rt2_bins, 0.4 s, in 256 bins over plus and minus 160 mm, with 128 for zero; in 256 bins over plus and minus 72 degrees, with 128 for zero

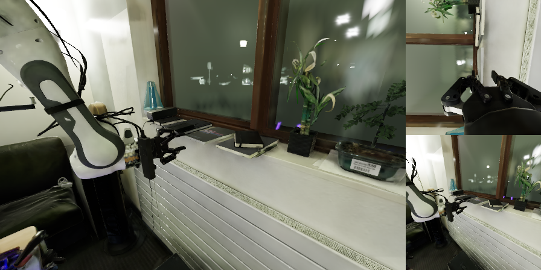R 605 -18 8, 97 -25 1, 1 -1 -100, 51. Camera 201 -502 245, 69 64 -32, 68 -74 -2

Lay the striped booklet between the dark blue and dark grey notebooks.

0 128 128 128 128 128 128 105
